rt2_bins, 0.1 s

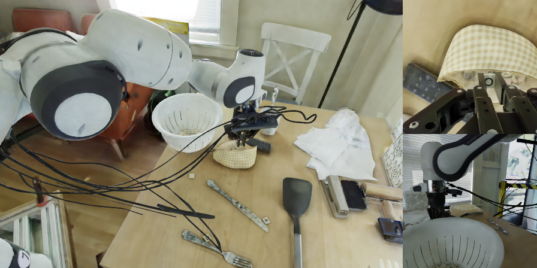R 733 86 78, 0 -3 -100, -91 41 -1, 17. Camera 328 -348 688, 35 63 -70, 87 -50 -2

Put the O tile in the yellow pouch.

0 128 129 127 128 128 129 255
